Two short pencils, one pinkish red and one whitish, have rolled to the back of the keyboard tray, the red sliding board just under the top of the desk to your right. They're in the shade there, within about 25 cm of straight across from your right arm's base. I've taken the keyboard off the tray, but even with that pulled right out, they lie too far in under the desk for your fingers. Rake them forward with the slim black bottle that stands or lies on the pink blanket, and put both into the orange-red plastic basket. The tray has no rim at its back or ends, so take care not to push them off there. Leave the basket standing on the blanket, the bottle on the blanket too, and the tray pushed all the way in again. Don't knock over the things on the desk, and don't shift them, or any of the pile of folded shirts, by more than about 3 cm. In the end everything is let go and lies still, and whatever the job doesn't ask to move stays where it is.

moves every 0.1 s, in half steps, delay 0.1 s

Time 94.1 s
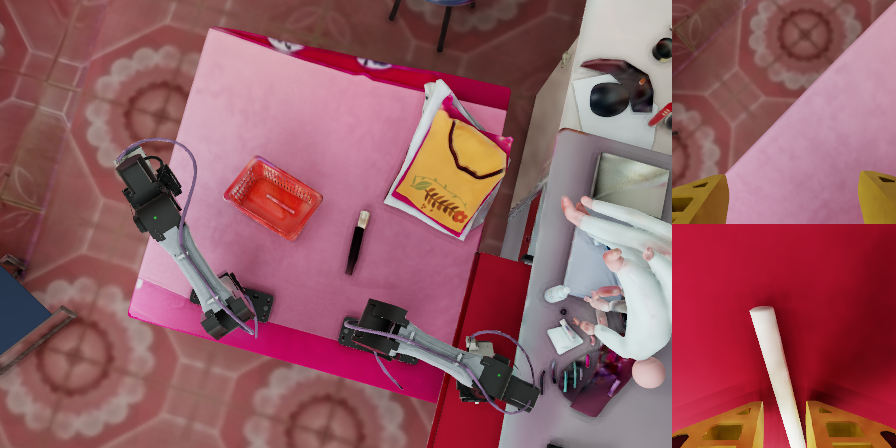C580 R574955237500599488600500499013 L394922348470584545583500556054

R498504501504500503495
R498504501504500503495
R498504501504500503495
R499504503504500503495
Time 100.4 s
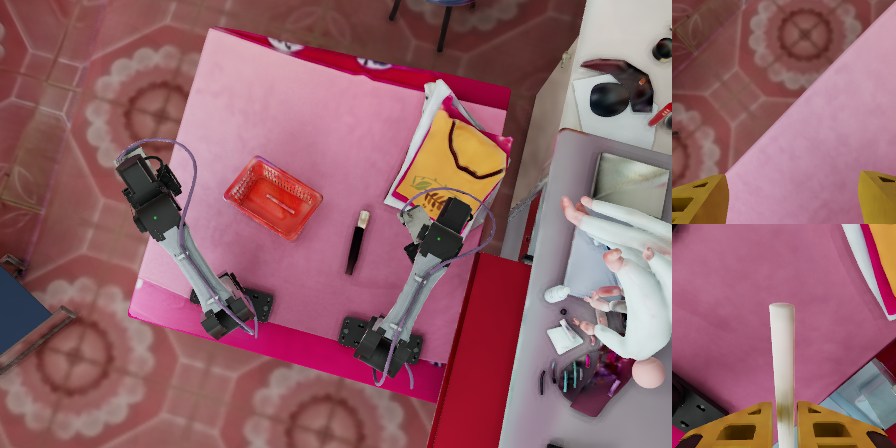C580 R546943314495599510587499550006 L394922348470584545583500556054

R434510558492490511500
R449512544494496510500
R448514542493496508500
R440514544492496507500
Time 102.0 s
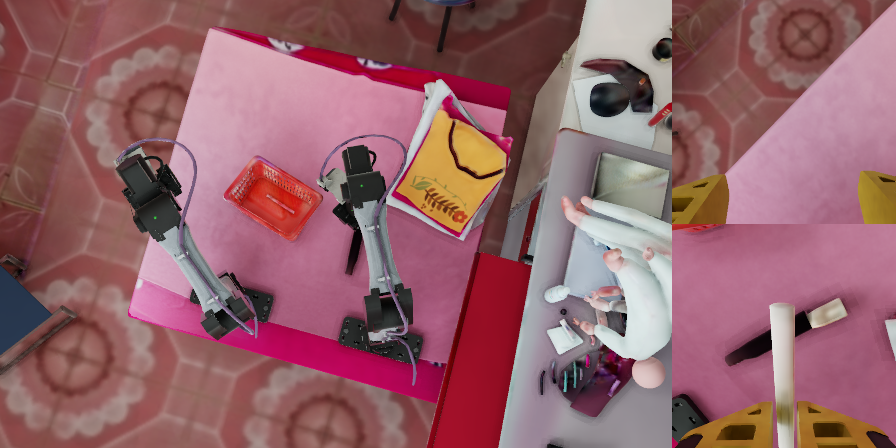C580 R505945335488599499569509572006 L394922348470584545583500556054

R419530548501494497500
R412536547503492496500
R416540547504494495500
R429538545504496495500
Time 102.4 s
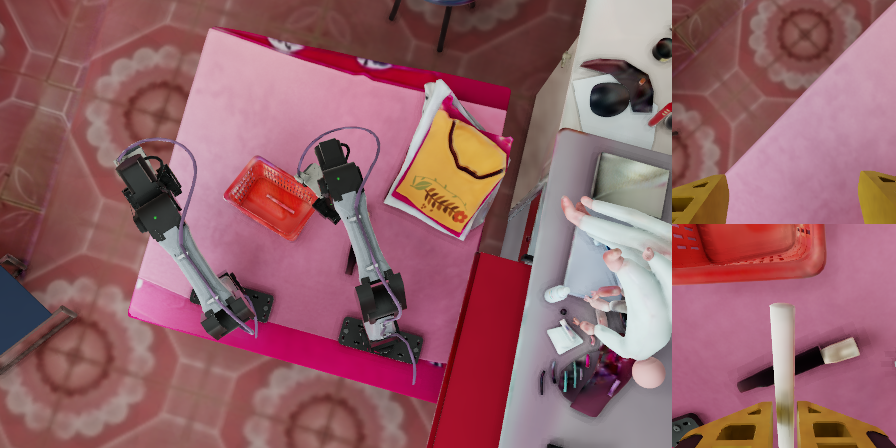C580 R493947339489599498564509577006 L394922348470584545583500556054

R427540546506496494500
R424542548507496492500
R439540542507498492500
R439544542509498491500
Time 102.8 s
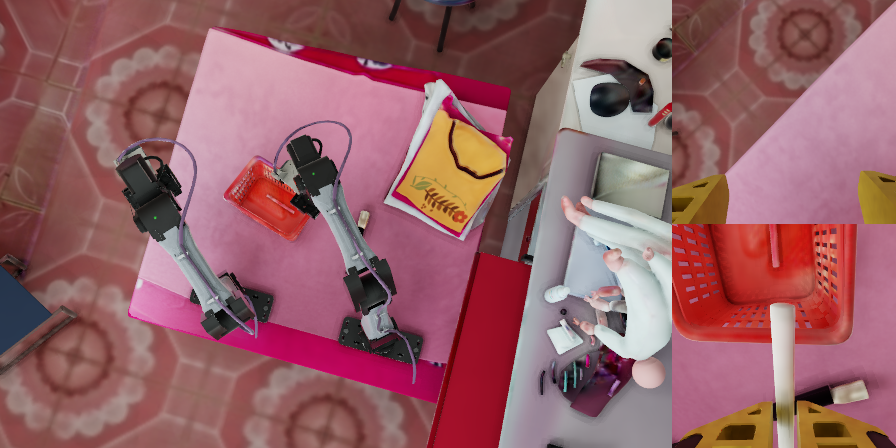C580 R480950342489599498559508580006 L394922348470584545583500556054

R440546541510500493500
R433550548512498493500
R426556549513498495500
R434562551516498496500
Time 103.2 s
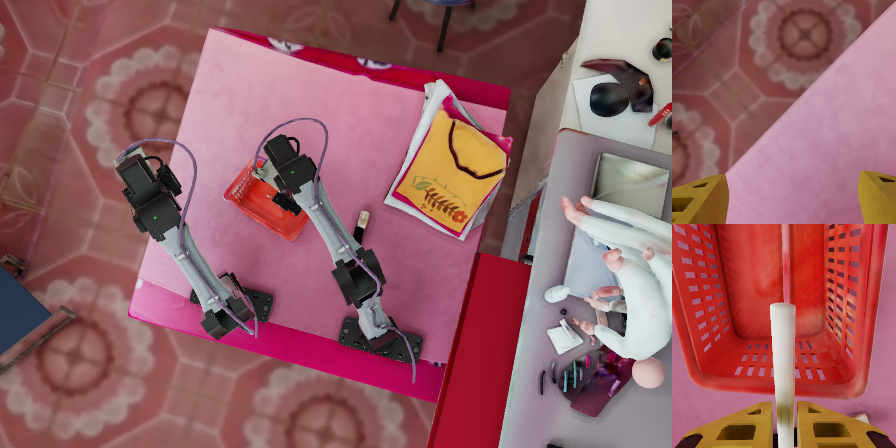C580 R471954345490599500556506583006 L394922348470584545583500556054

R440566553517500498500
R451576549515500499500
R459586547513502500500
R474602537510502497500
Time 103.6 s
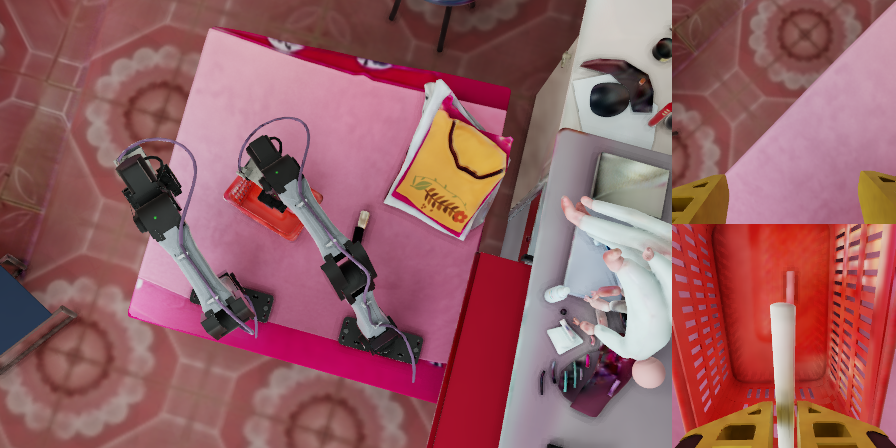C580 R462959349488599505553502585006 L394922348470584545583500556054

R485616526506504494500
R491616521505504493500
R493606517503504494500
R493592517503502494500
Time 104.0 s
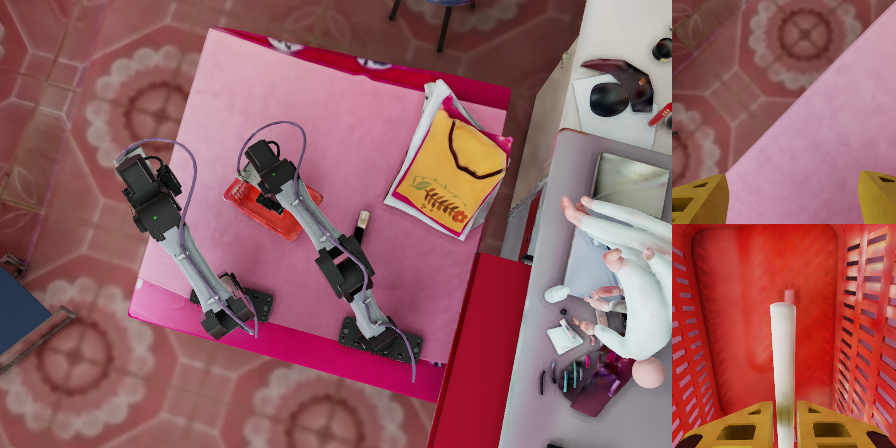C580 R461971350489599505554502584006 L394922348470584545583500556054

R498580513503502494500
R500574509502502492500
R503570505500502491500
R503564505500502491500
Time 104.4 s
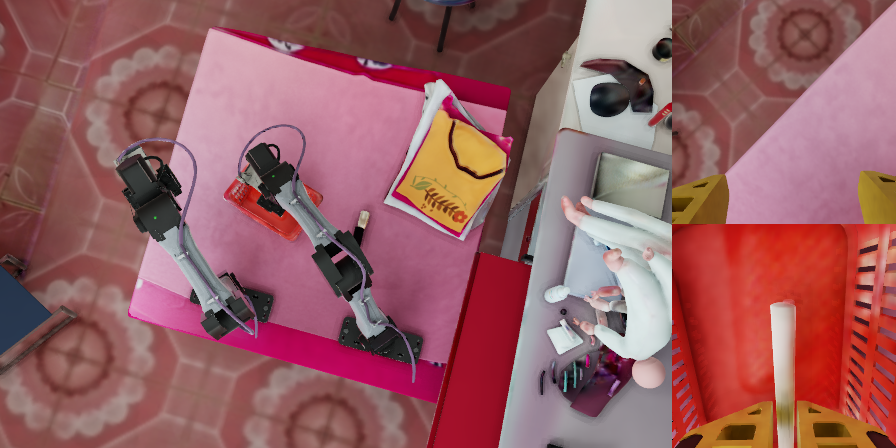C580 R461977350489599505554502584006 L394922348470584545583500556054

R505562504500502491500
R508560498499502489500
R510562497496502488500
R511562494496502488500
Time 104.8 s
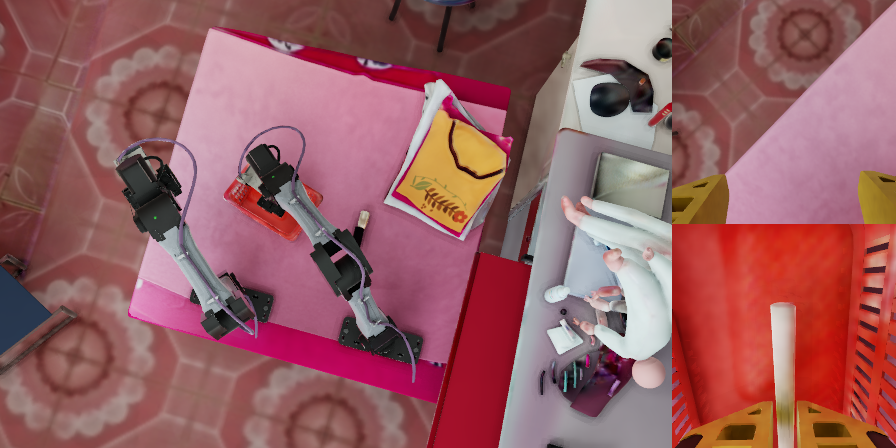C580 R461979350489599505554502584006 L394922348470584545583500556054

R510558497496502488500
R508554498499502489500
R505550502500502491500
R505548502500502491500
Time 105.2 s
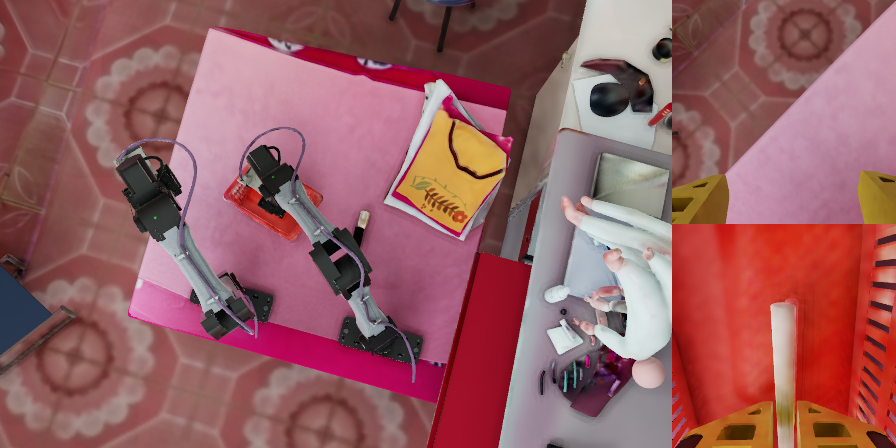C580 R461981349490599503554503584006 L394922348470584545583500556054

R507546501500502491500
R507546501500502491500
R504540500500502491500
R503524501499502494500
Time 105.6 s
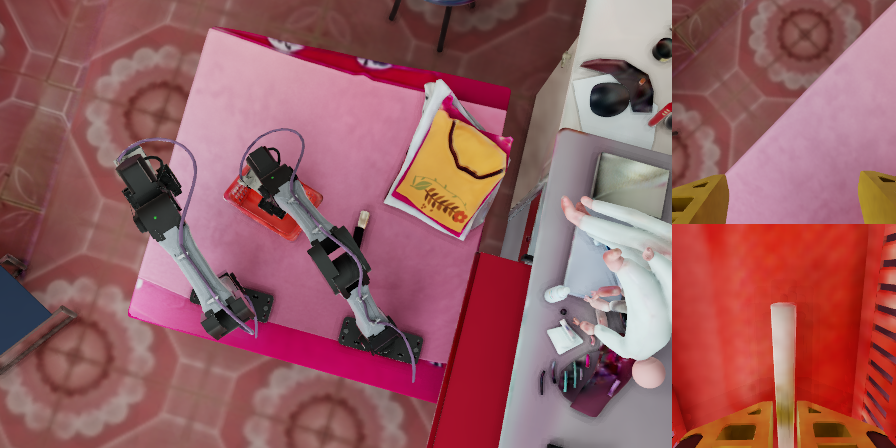C580 R462985349492600503554502584006 L394922348470584545583500556054

R500508504
hold
hold
hold
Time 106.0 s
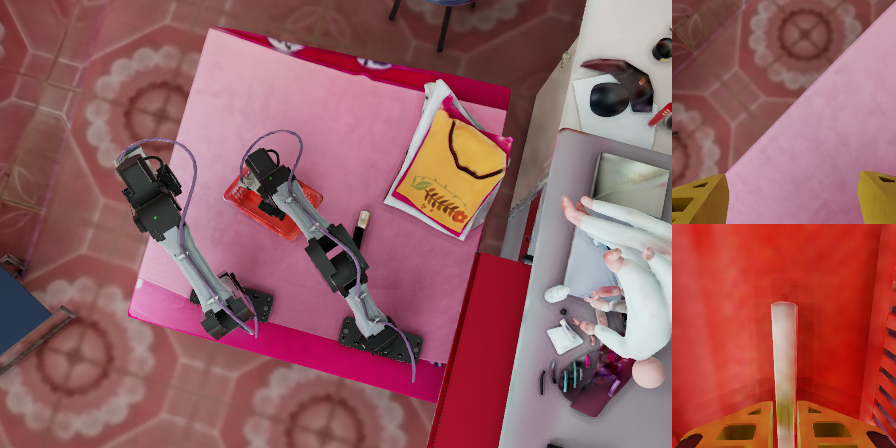C580 R462987349494600503554501584006 L394922348470584545583500556054

R501500502500500500516
R501500502500500500516
R499498503501500502510
R501494502
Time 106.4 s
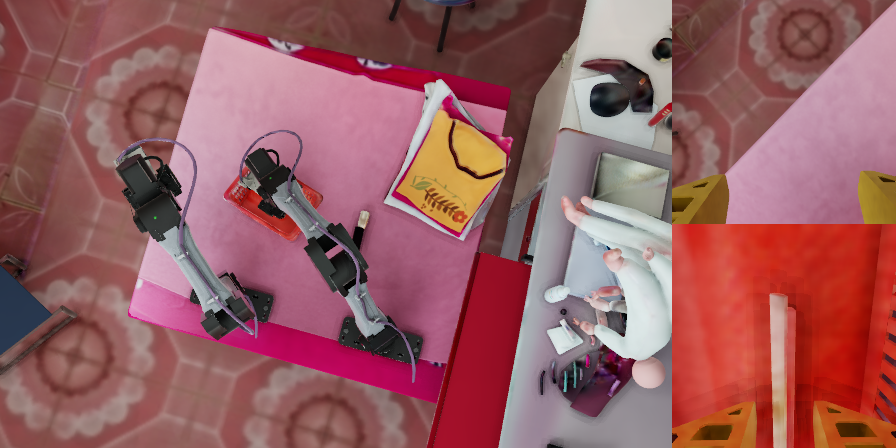C580 R462987349494600503554500584021 L394922348470584545583500556054

R498494501
R500494500
R505490493496500497500
R510486485494500497500
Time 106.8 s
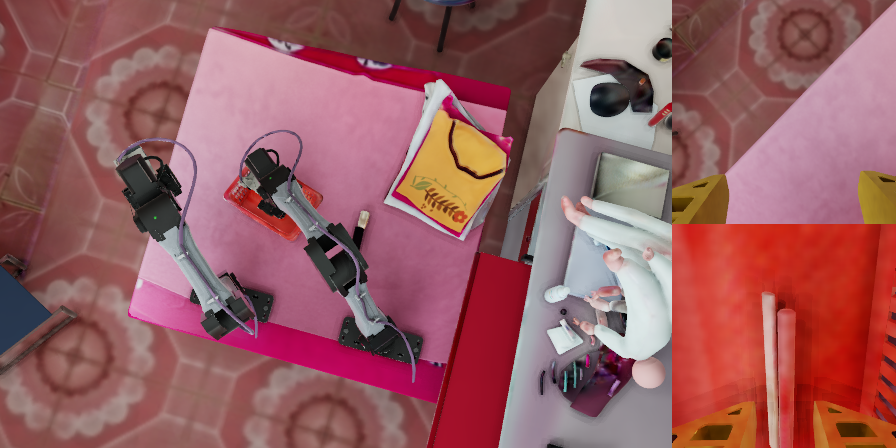C580 R462987350494600503554500584021 L394922348470584545583500556054

R519460472489500492500
R529434462483500489500
R524394469487502489500
R521364480493504492500
R520356496508516498500
